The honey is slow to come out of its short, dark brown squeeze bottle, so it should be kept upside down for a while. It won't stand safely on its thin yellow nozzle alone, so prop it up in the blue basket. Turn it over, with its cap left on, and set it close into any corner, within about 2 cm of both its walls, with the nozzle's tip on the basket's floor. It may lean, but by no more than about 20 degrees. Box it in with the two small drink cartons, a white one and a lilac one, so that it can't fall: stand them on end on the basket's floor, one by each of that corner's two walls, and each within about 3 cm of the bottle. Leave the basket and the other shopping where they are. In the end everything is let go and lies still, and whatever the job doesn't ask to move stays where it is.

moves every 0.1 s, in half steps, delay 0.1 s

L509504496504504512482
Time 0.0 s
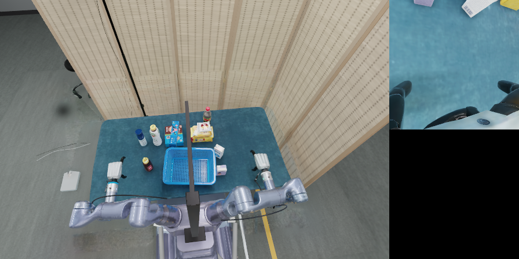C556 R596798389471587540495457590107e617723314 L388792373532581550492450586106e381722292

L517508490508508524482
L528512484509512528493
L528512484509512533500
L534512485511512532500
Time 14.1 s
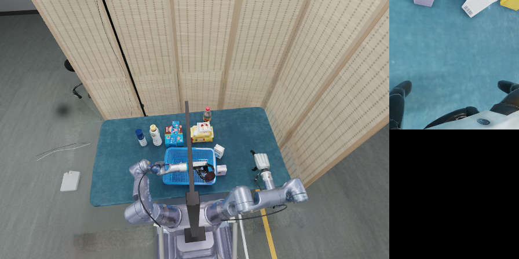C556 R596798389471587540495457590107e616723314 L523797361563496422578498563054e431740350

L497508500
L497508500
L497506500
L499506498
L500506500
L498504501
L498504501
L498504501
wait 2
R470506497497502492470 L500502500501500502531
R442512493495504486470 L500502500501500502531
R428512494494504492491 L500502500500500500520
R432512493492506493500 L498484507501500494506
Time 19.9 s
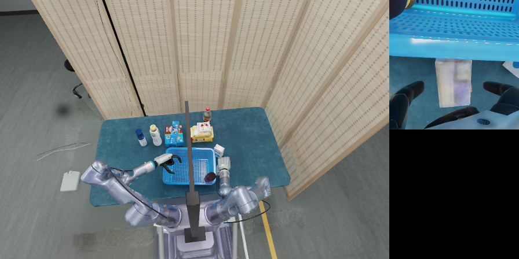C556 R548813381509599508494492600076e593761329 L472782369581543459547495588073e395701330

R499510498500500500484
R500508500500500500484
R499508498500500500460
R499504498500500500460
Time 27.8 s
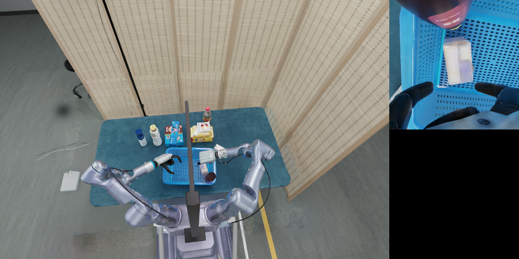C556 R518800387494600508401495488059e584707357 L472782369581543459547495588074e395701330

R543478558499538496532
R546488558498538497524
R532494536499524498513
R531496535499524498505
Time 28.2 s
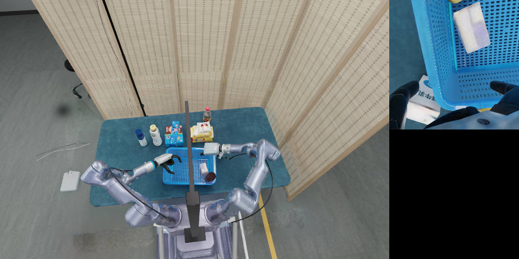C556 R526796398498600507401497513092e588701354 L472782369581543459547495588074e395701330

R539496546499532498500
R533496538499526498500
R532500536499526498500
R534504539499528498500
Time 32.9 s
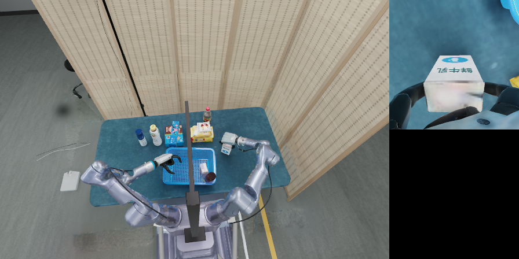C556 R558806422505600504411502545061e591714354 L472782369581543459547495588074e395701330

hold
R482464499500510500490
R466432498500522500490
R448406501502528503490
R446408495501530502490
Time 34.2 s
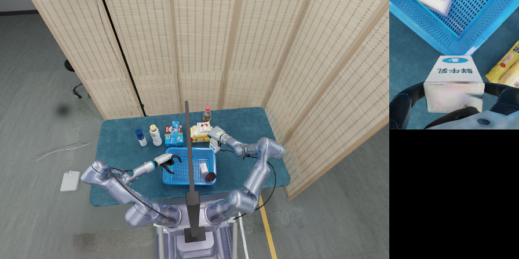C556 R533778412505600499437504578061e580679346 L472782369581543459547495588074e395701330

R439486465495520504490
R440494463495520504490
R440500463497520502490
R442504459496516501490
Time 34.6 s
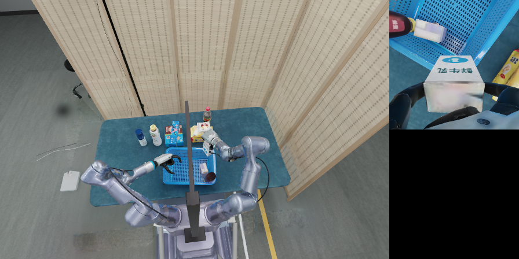C556 R521776405502600494450506586061e563672346 L472782369581543459547495588074e395701330

R446508458497516500490
R447512455498518501490
R448516454498516501490
R452520456500512500490
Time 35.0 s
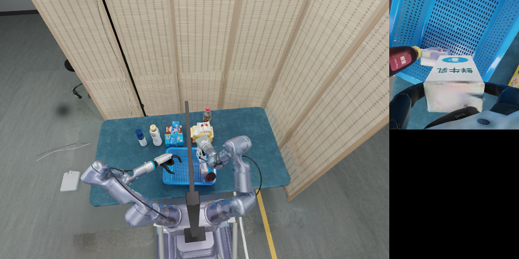C556 R510778396500600491462508592061e545672346 L472782369581543459547495588074e395701330

R457528452500514500490
R465526456500510500490
R473532457504508499490
R479540458506510498490
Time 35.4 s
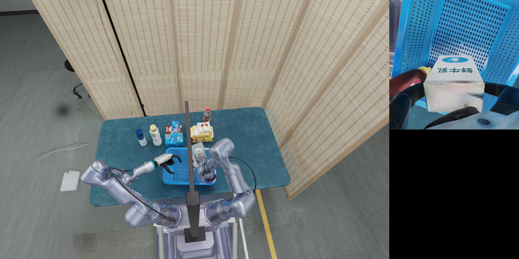C556 R503784386498600490471509595061e529676344 L472782369581543459547495588074e395701330

R487538462505506496490
R496540468506504495490e443556497
R503550468510506493490e436574495
R503544470505504494490
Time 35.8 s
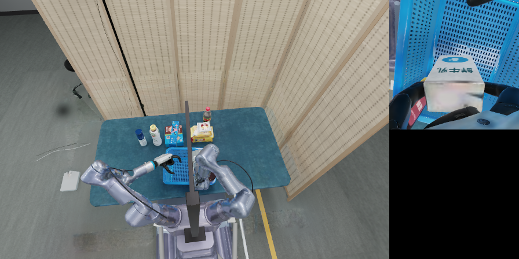C556 R501793378500600494476505597061e515686343 L472782369581543459547495588075e395701330

R504538479505500494490
R506536488508500494490
R506538485506500491490
R503524490504500495490
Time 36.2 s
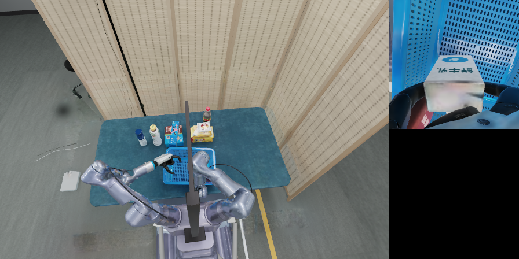C556 R503802374505600498478503597061e507698341 L472782369581543459547495588075e395701330

R502518496
R503516498
R504516499
R504512499
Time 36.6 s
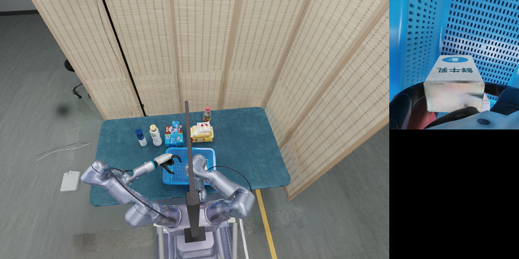C556 R503806372506600498478503598061e504703339 L472782369581543459547495588075e395701330

R503508500
R500508503
R500512503
R500512503
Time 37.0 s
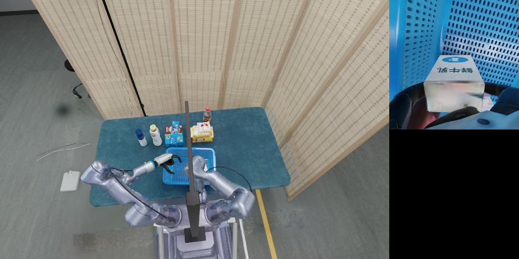C556 R504808371506600498478503598061e503706339 L472782369581543459547495588075e395701330

R500506503
R500502503
hold
hold
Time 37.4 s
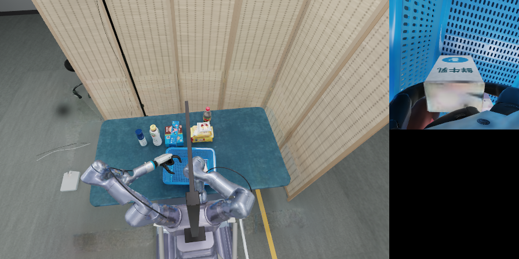C556 R504809372506600499478502597061e502708339 L472782369581543459547495588075e395701330

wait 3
R501502502500500500526
R501502502500500500526
R502502499500500500516
R499500498500500500506
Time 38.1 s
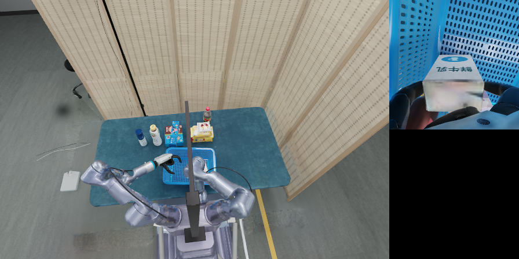C556 R504809372506600499478502598074e503708339 L472782369581543459547495588075e395701330

hold
hold
hold
R499486498
R498472501
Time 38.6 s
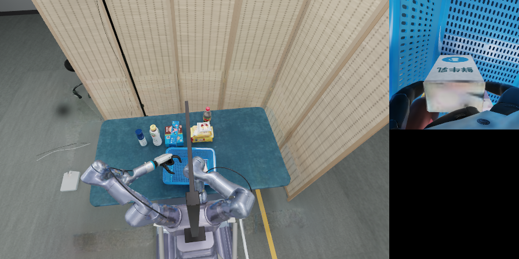C556 R504809372506600499478502598075e503707339 L472782369581543459547495588075e395701330

R498456501
R500448500
R509446528495488496500
R519450556488478491500
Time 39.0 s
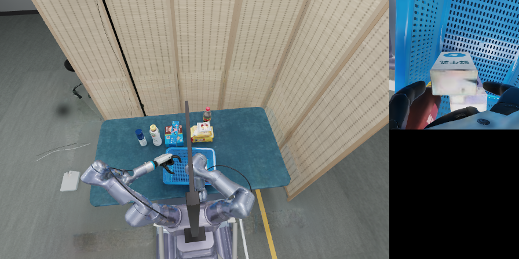C556 R504800373507600499476503597075e507698340 L472782369581543459547495588075e395701330

R531462572490476493500
R530476567490478497500e608450552
R534484562492478496500e607462543
R540486560496476501500
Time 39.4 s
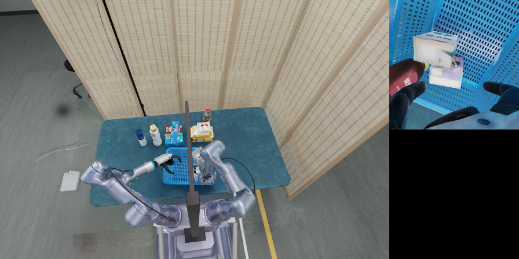C556 R509793386513599494459511591075e525685349 L472782369581543459547495588075e395701330

R546488558498472504500
R545492544500478503500
R543488535502478503500
R539484529504478505500
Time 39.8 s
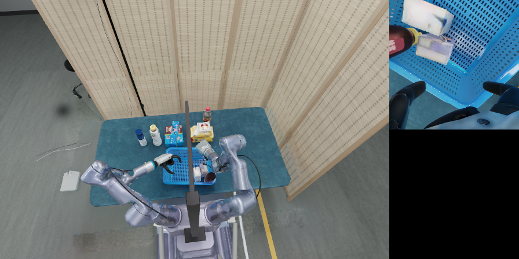C556 R516790396512599496443510582075e547681354 L472782369581543459547495588075e395701330

R541486529504482505500
R530490520502486503500
R526492515502488503500
R520492513502490503500
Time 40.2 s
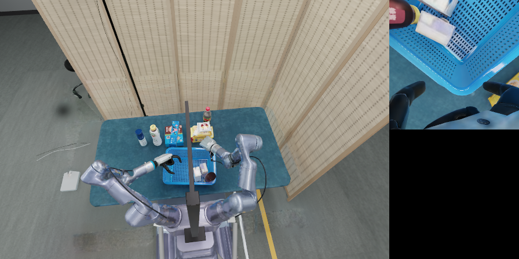C556 R522788401508600499433506574075e562681354 L472782369581543459547495588075e395701330

R518494511503492500500
R513496508503494500500
R512496506501494502500
R512496506501494502500
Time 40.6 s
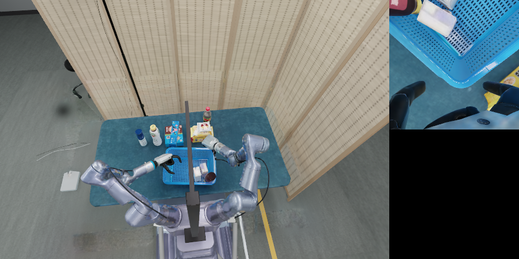C556 R525786403507600501429504570075e569681352 L472782369581543459547495588075e395701330

R513496508501494502500
R512496506501494502500
R508498504
hold
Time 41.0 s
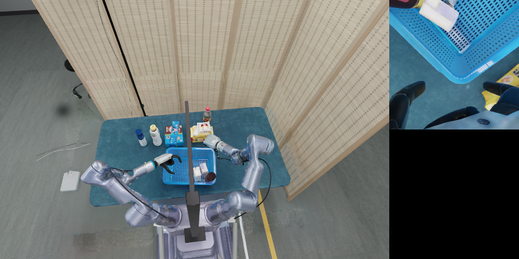C556 R527785405505600503426502568075e573681351 L472782369581543459547495588075e395701330

hold
hold
hold
hold
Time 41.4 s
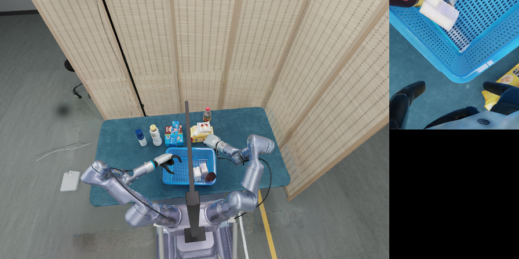C556 R527785405506600503426502567075e573681351 L472782369581543459547495588075e395701330

hold
hold
hold
hold
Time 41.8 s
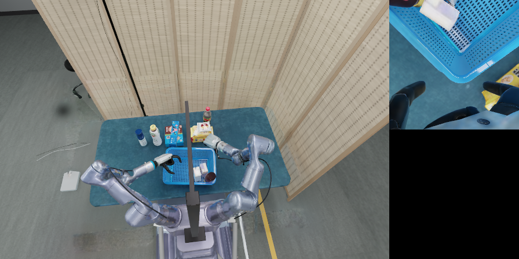C556 R527785405506600503426502567075e573681351 L472782369581543459547495588075e395701330

hold
hold
hold
hold
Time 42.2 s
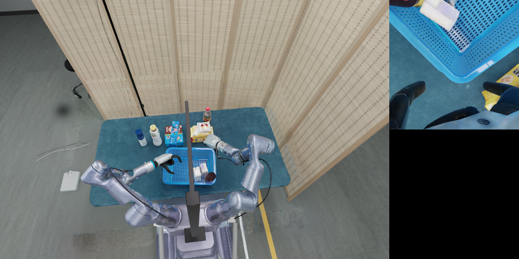C556 R527785405506600503426502567075e573681351 L472782369581543459547495588075e395701330

done
